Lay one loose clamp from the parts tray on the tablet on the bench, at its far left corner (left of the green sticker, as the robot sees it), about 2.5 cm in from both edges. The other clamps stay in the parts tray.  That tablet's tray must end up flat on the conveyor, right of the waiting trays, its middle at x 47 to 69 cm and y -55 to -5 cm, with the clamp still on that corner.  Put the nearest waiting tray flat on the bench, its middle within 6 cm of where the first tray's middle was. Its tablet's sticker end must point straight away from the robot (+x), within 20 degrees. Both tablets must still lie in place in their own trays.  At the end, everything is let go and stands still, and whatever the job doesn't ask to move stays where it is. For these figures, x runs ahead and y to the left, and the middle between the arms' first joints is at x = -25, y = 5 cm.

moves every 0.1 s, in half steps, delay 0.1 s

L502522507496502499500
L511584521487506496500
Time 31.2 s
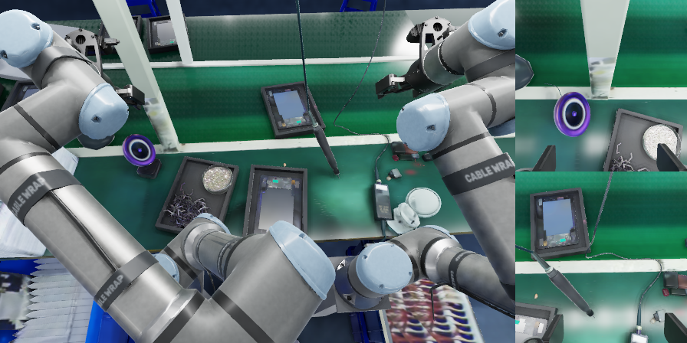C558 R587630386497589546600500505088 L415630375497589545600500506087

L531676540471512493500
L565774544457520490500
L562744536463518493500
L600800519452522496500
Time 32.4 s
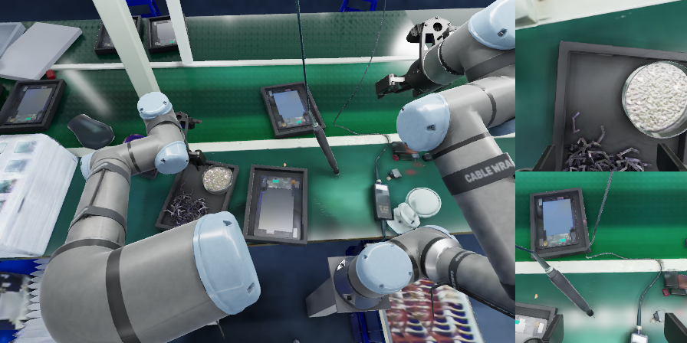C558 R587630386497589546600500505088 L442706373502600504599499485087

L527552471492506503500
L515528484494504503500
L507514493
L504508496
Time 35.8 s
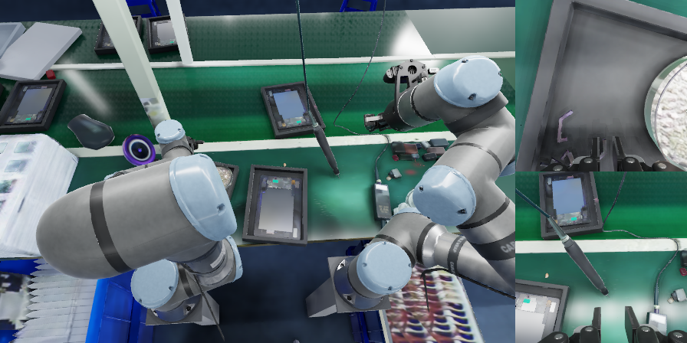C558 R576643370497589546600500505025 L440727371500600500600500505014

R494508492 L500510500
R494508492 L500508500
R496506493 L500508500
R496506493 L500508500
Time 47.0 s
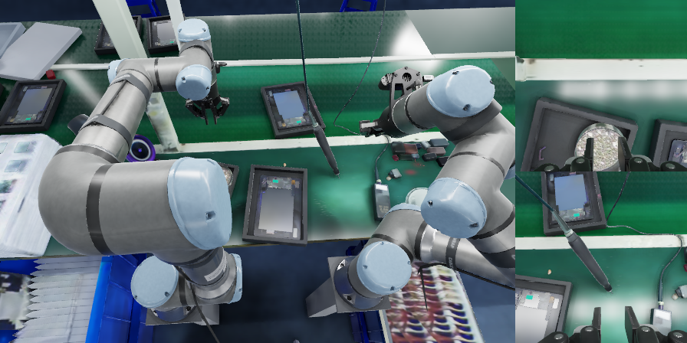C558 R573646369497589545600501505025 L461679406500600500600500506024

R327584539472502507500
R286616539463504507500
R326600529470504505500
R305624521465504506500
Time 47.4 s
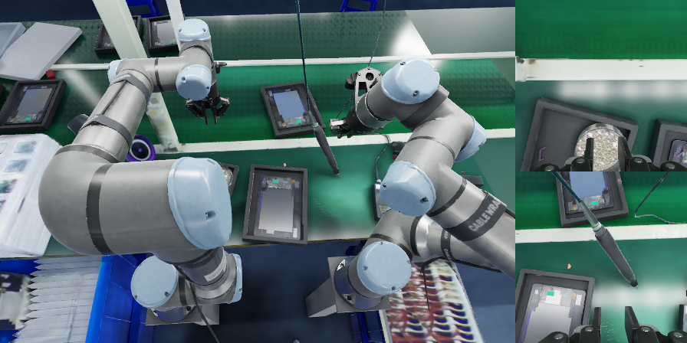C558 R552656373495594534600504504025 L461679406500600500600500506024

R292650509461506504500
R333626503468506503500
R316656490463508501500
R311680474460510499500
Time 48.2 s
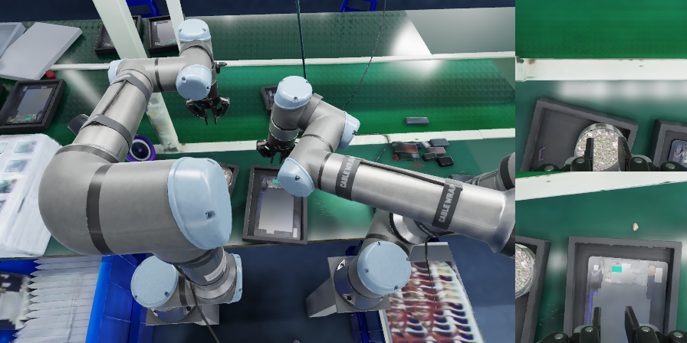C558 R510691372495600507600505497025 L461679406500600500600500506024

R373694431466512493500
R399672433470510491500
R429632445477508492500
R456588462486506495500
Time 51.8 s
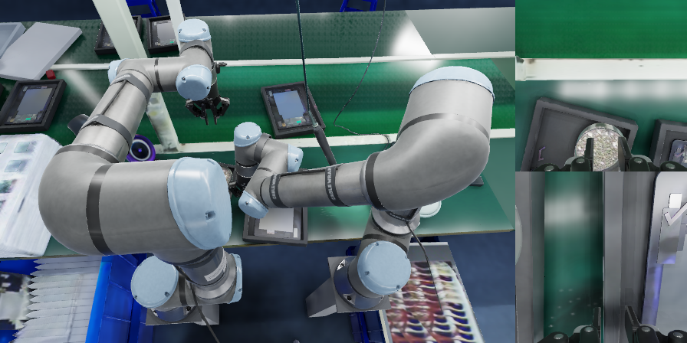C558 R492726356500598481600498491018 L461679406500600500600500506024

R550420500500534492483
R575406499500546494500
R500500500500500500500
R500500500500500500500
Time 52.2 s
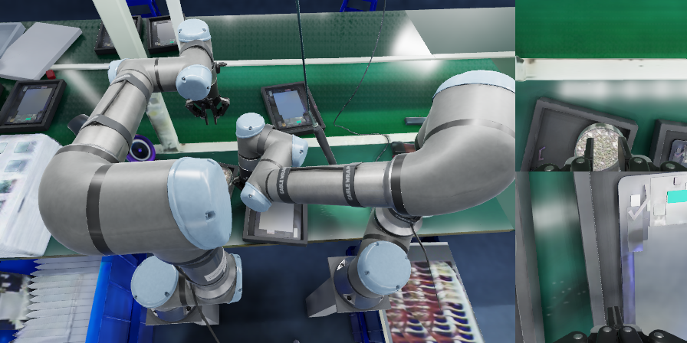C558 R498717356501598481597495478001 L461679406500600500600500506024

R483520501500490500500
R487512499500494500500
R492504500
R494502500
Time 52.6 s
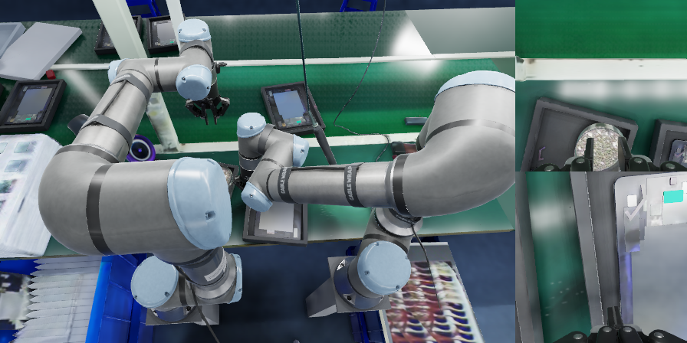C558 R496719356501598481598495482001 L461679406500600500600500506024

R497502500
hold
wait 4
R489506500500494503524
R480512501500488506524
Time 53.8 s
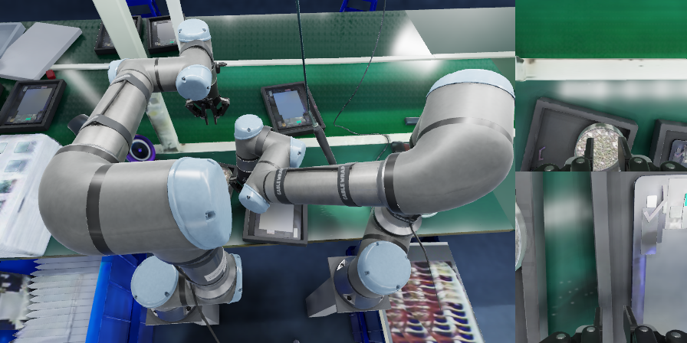C558 R492721356499598482599499488025 L461679406500600500600500506024

R487522499500492503500
R493524499
R497526500
R500526500
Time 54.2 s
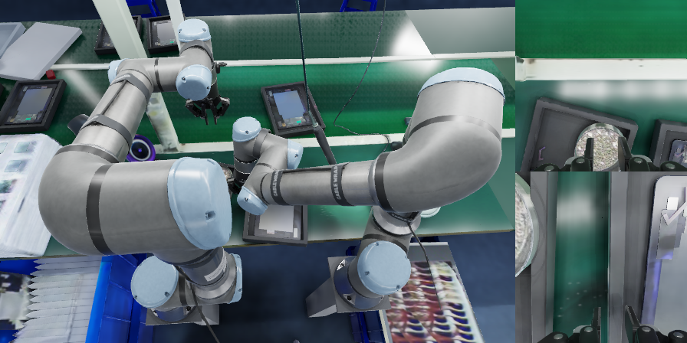C558 R491724356499598482600500491025 L461679406500600500600500506024

R501524499
R501522499
R501518499
R501516499
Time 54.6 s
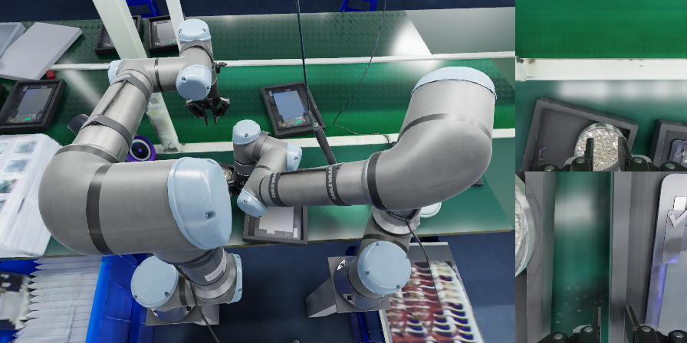C558 R491726356499598482600500492025 L461679406500600500600500506024

R501516499
R501514499
R503512500
R503512500
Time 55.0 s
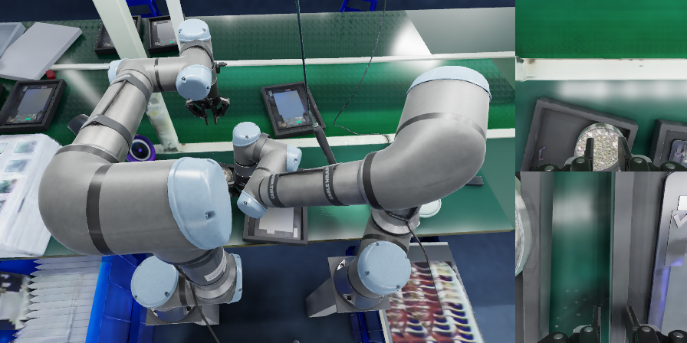C558 R491728356499598482600500492025 L461679406500600500600500506024

R503510500
R503510500
R501508499
R500508500
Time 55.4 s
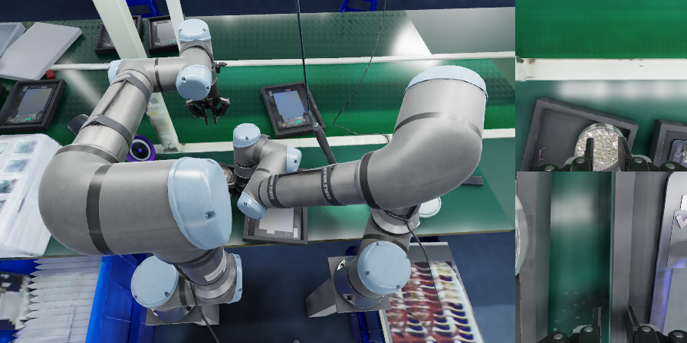C558 R491729356499598482600500492025 L461679406500600500600500506024

R500508500
R500508500
R501510499
R503510500
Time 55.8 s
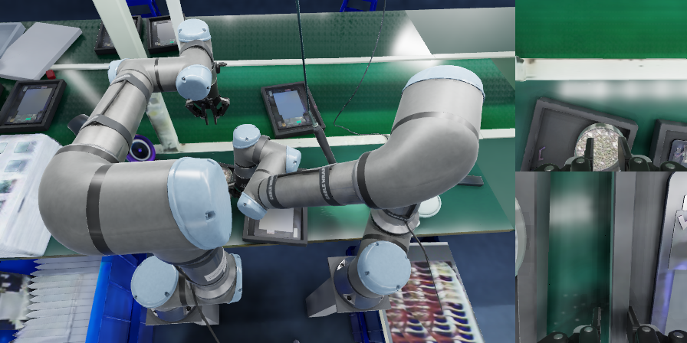C558 R491730356499598482600500492025 L461679406500600500600500506024

R503510500
R503508500
R503506500
R501504499
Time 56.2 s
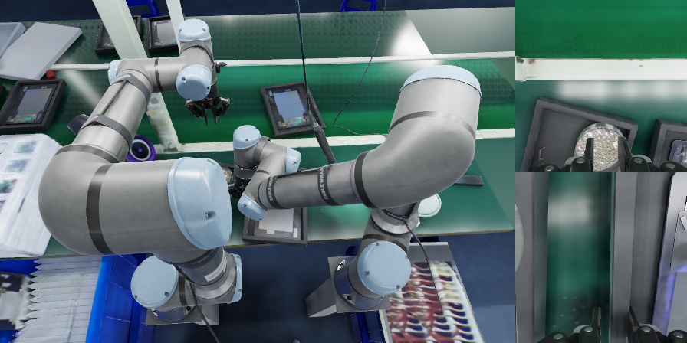C558 R491731356499598482600500492025 L461679406500600500600500506024

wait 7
R507498501
R513494501500504500500
R513494501500504500476
R513494501500502500476
R507496501500502500476
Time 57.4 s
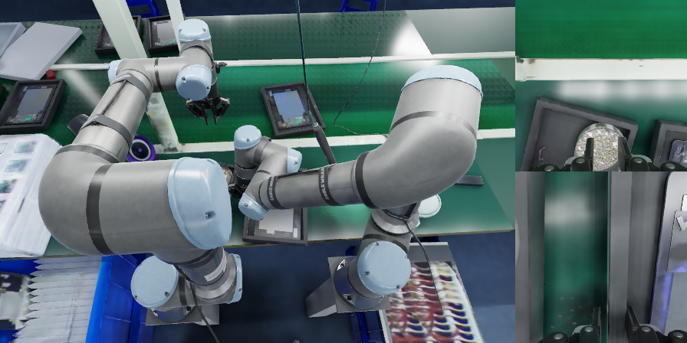C558 R492731357498598482600500491025 L461679406500600500600500506024

R506498500
R503490500500500500483
R503480500500500500485
R503464500500500497485
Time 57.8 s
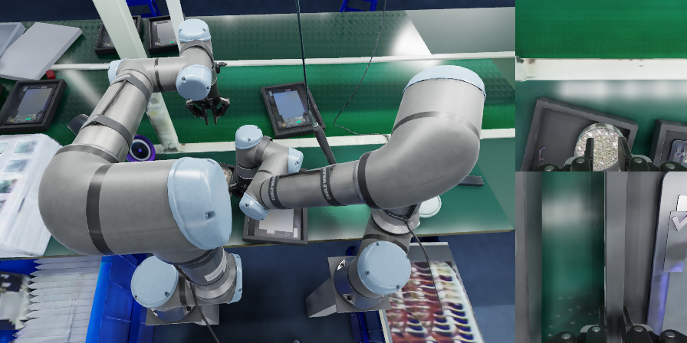C558 R492730356498598482600500491015 L461679406500600500600500506024

R503448500500500494485
R513438501500510492490
R523434499498518490490
R551418498498534493490
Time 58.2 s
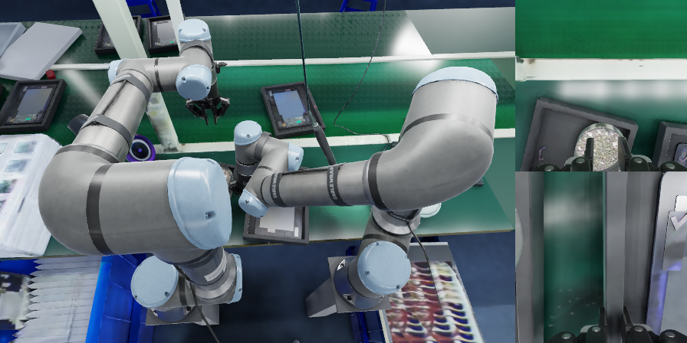C558 R493725356500598482599498489015 L461679406500600500600500506024

R575404499498546493490
R603390501500556497490
R625382501499560499490
R639380503499562499490
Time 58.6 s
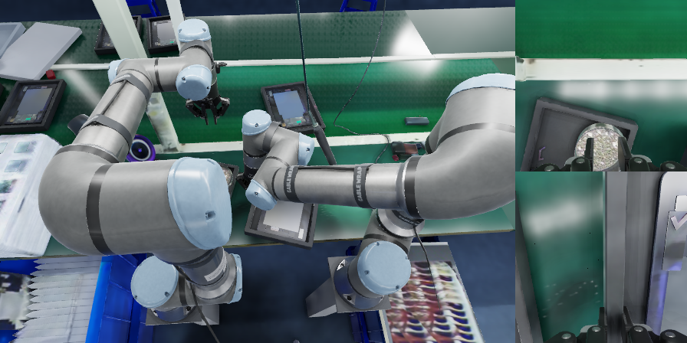C558 R503713357499598481595495470015 L461679406500600500600500506024

R611408505500546500490
R615408506500546500490
R619406513500546500490
R632396516500548500490
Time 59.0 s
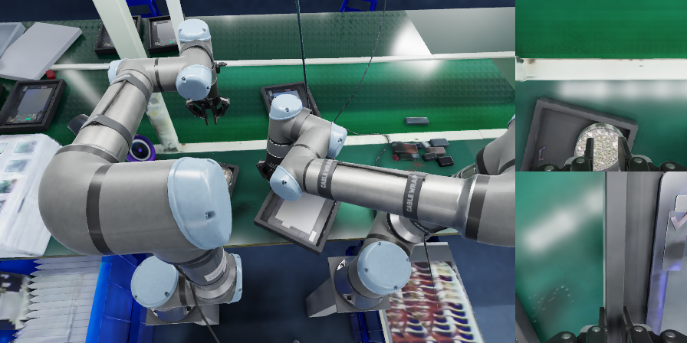C558 R517701358496598482587495450015 L461679406500600500600500506024

R642386523500550500490
R610408520500538500490
R613406523499540501490
R616404528499540501490
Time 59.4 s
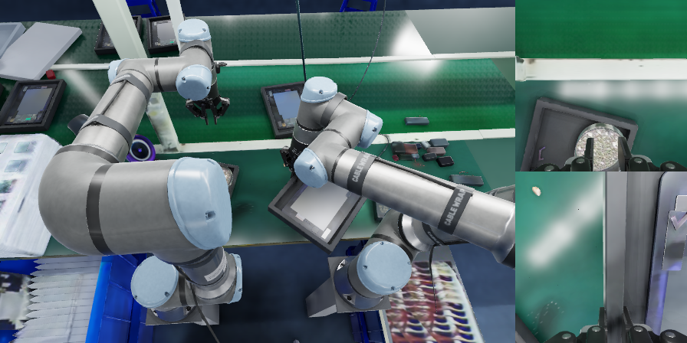C558 R532689360492598483576495435015 L461679406500600500600500506024

R627394536499542501490
R626394541500542500490
R622396542500538500490
R599416535500532500490
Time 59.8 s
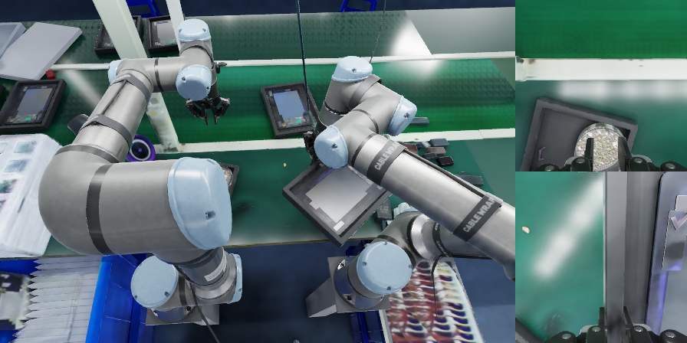C558 R547677365489598484563494423015 L461679406500600500600500506024

R577434528500524500490
R552456518500516500490
R530472512500510500490
R516484507
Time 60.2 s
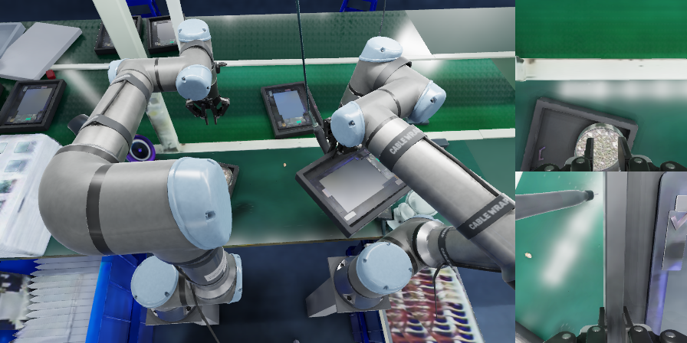C558 R555670368488598485556494417015 L461679406500600500600500506024

R507492504
R503496500
R501498501
hold
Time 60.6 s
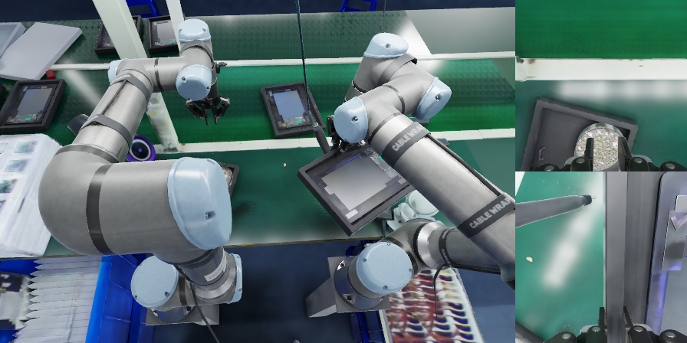C558 R557668368488598485555494416015 L461679406500600500600500506024

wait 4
R504500504500504500490
R521500522500516500490
R548502548500538500490
R583504575501562499490
R625508600501588499490
R671510616501610499490
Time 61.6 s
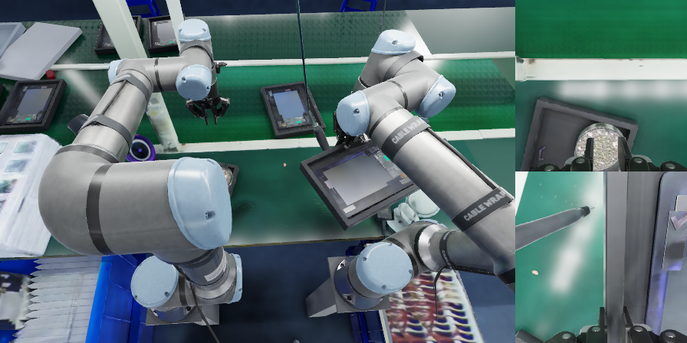C558 R563669375486598488539494408015 L461679406500600500600500506024

R717514622501628499490
R680512594501602499490
R711516584501610499490
R739520569500616500490
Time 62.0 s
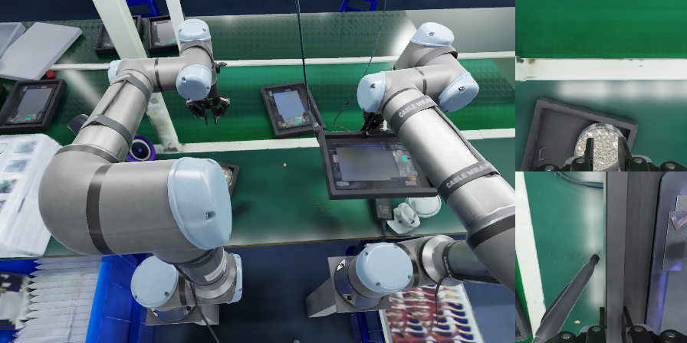C558 R586670388483598496493495400015 L461679406500600500600500506024

R696518551500594500490
R728522537501604501490
R744524519501606501490
R763528502501612501490
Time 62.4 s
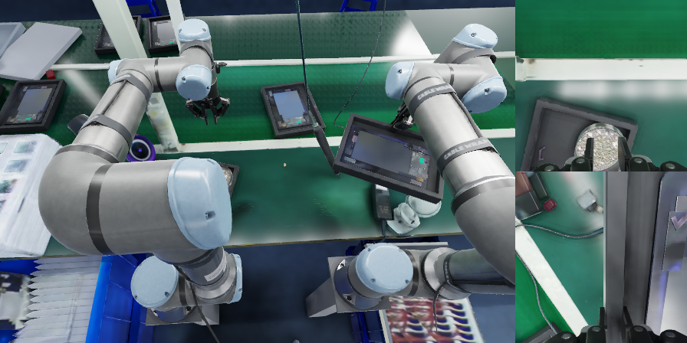C558 R612673394482598504452495413015 L461679406500600500600500506024

R708522494501588501490
R697522482501582501490
R669520474501568501490
R635516475501554501490
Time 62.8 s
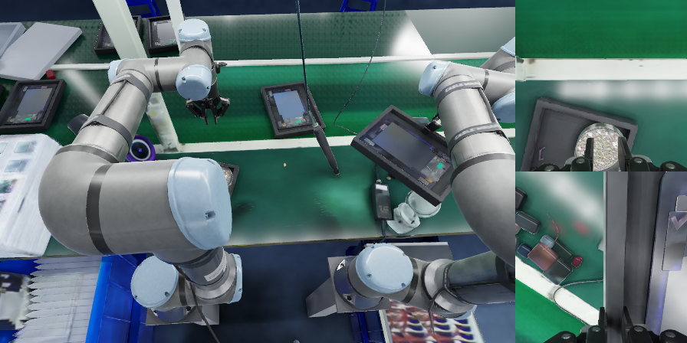C558 R636675394484598510425495434015 L461679406500600500600500506024

R594512481501538501490
R558506488500524500490
R531504493500512500490
R514502497500506500490
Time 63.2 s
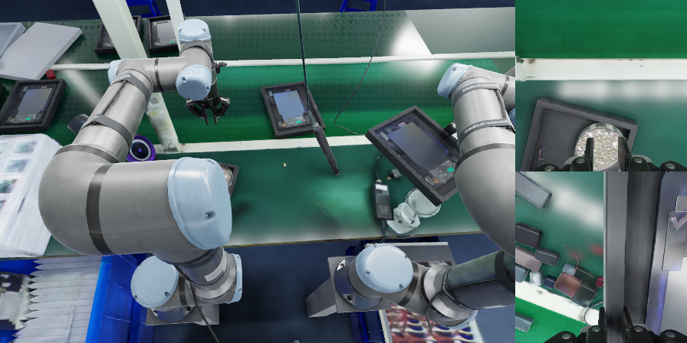C558 R649677391486598513414495449015 L461679406500600500600500506024

R507500498
hold
hold
hold
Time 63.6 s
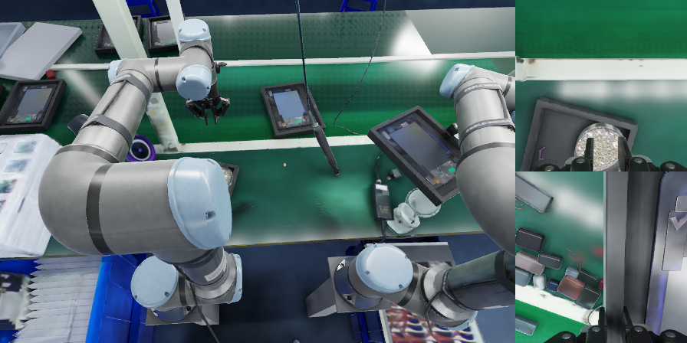C558 R650677391487598513413495451015 L461679406500600500600500506024

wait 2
R502500513500502500490
R510500542500506500490
R523500590500512500490
R535504647499520499490
R546514704499528499490
R549532756499534499490
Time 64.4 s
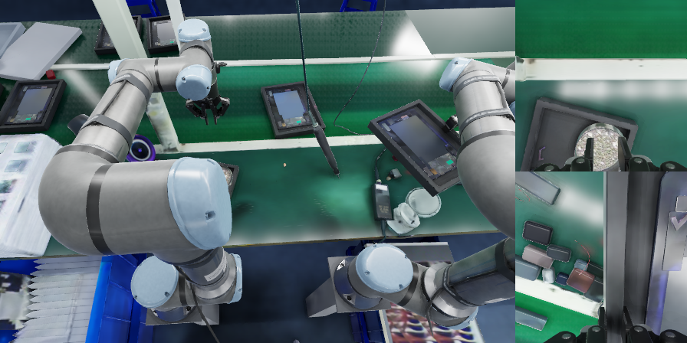C558 R653677400487598514411495455015 L461679406500600500600500506024

R537530712499528499490
R534552739499532499490
R527576765499536499490
R519566714499530499490
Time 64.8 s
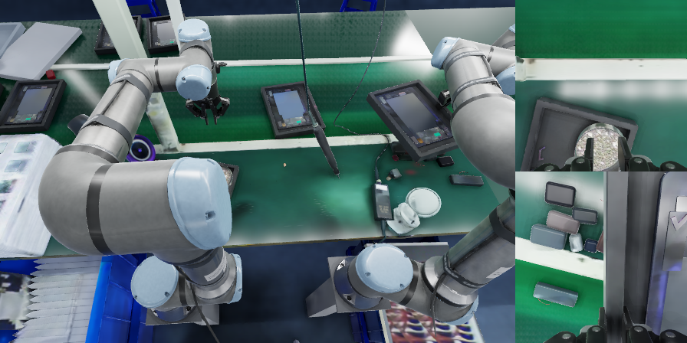C558 R659681432490598515405495469015 L461679406500600500600500506024

R510592742500534500490
R501618755500538500490
R497600702500530500490
R488624716501534501490
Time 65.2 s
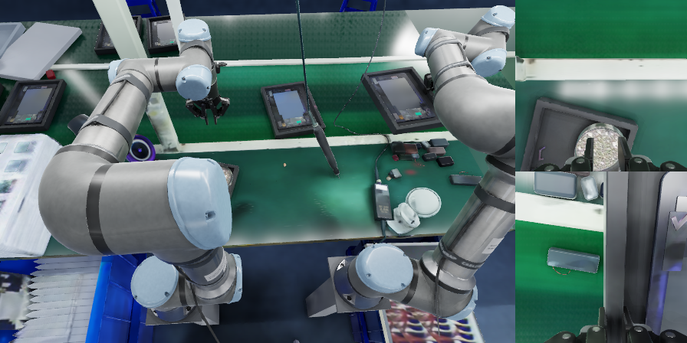C558 R660692461493598516402495483015 L461679406500600500600500506024

R476642710501534501490
R478616665501528501490
R471628664501528501490
R467626647501526501490
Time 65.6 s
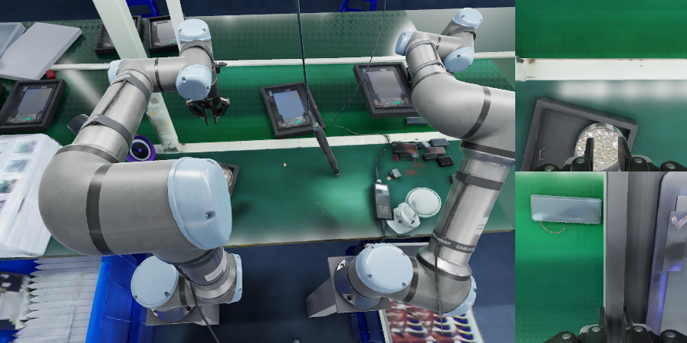C558 R658707484494598517400495496015 L461679406500600500600500506024

R465620631501524501490
R470600603501520501490
R477570569500514500490
R486542539500508500490
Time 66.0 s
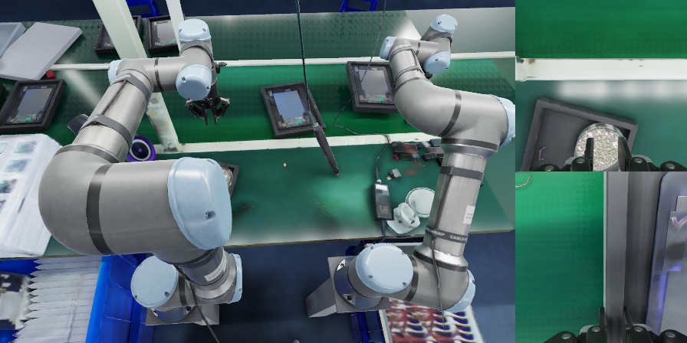C558 R655719497495598518400494504015 L461679406500600500600500506024

R492522520
R496512510
R497506506
R497504503
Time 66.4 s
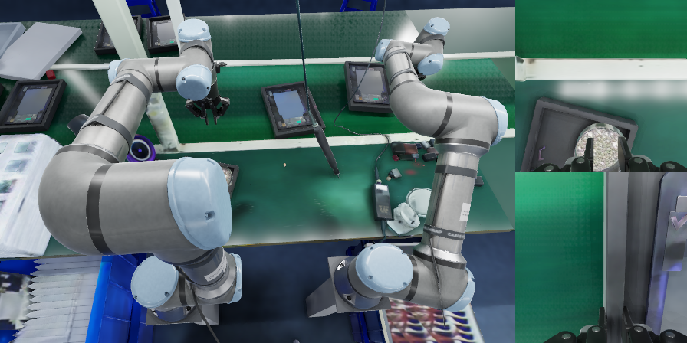C558 R654723501496598518400494507015 L461679406500600500600500506024

hold
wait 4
R501514499
R501544499
R501560499
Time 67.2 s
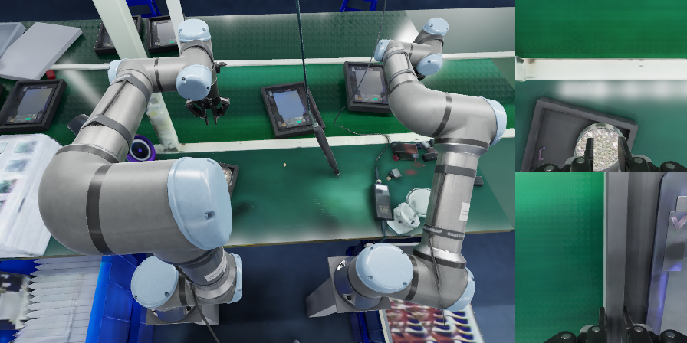C558 R654724501496598518400494507015 L461679406500600500600500506024

R501556499
R501540499
R500524500
R500512500
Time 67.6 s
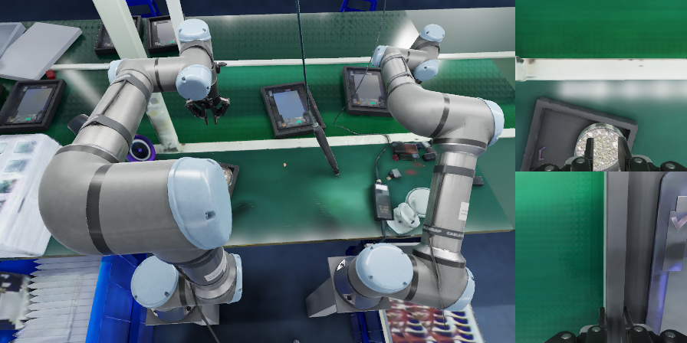C558 R654730501496598518400494507015 L461679406500600500600500506024

R500506500
hold
hold
hold
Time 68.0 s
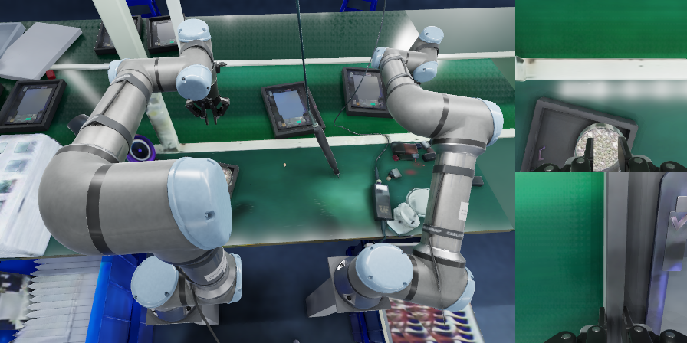C558 R654731501496598518400494507015 L461679406500600500600500506024

R500498500500500500514
R500498500500500500509
R500498500500500500509
R500496500500500500509
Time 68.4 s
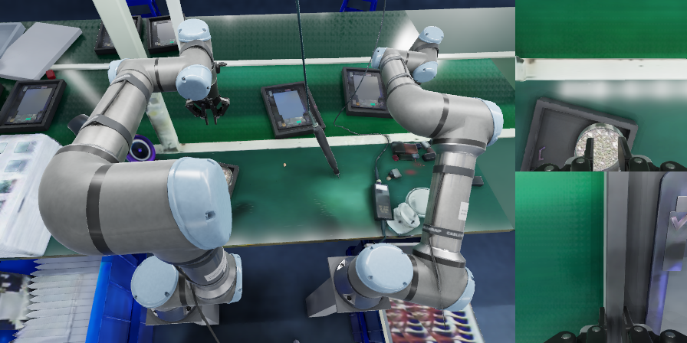C558 R654731501496598518400494507015 L461679406500600500600500506024

R500486500500500500509
R500476500
R500454500
R501434501
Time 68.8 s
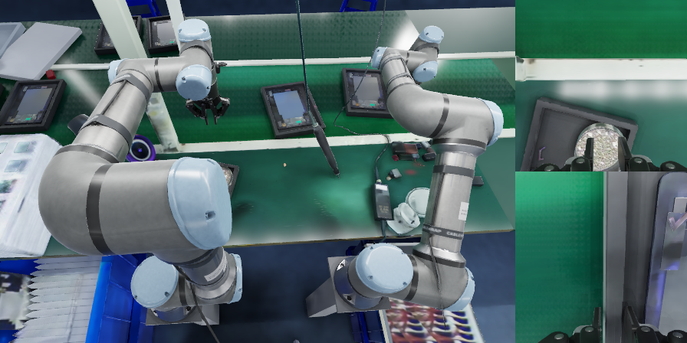C558 R654730501496598518400494507024 L461679406500600500600500506024

R518408481501500499540
R534388461501500499540
R545382449501500499540
R550384440500500500540
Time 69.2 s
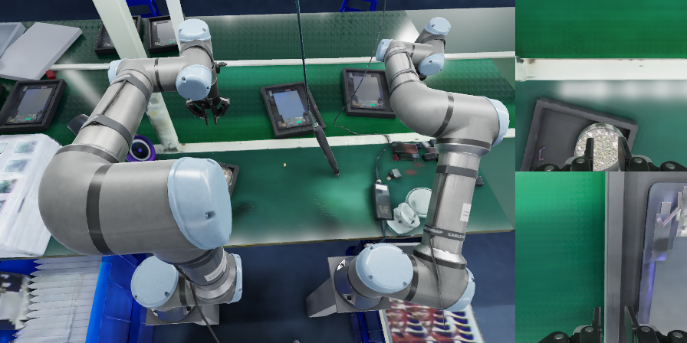C558 R655721500496598518400495507028 L461679406500600500600500506024

R543404447500500500535
R534424458500500500521
R523448472500500500507
R514468483
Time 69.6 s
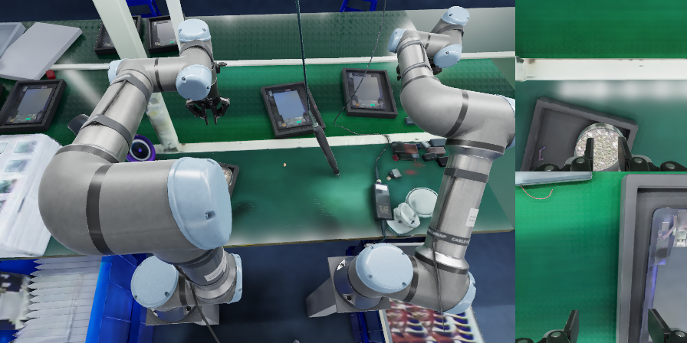C558 R660709493496598518400495507065 L461679406500600500600500506024

R508482491
R504492496
R503496497
hold
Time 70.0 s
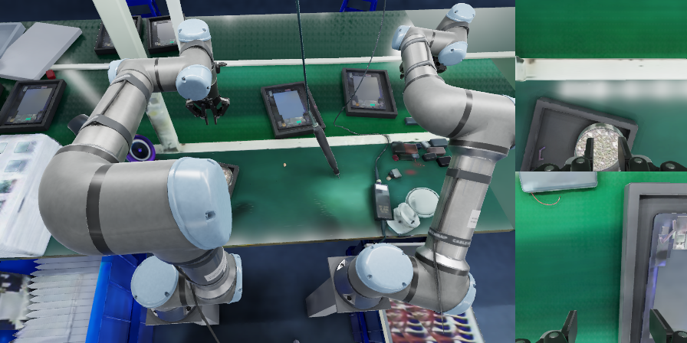C558 R662706492496598518400495507067 L461679406500600500600500506024

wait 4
L502498507
L511496529501498501500
L528492564503498503500
L549490606504496504500
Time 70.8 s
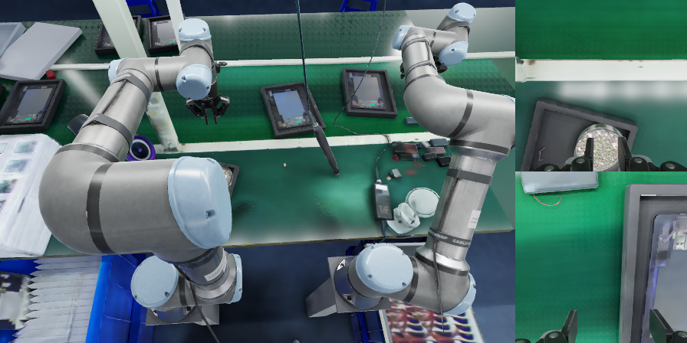C558 R662706492496598518400495507067 L462679408500600500600500506024

L576492647507494504500
L604498684510494507500
L639512711513492507500
L617514671509494505500
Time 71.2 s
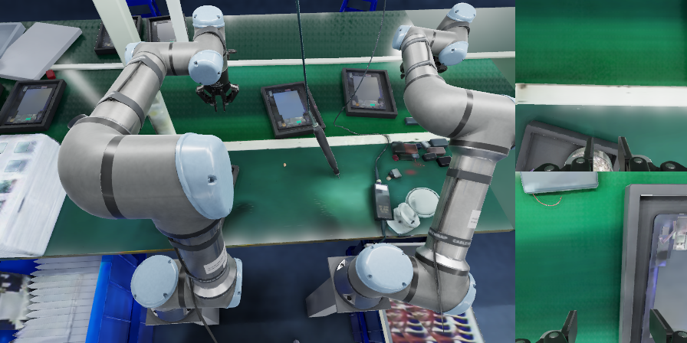C558 R662706492496598518400495507067 L471677426497600503600502508024

L644528680512494505500
L674546683513492504500
L644540645510494504500
L680560653511494502500
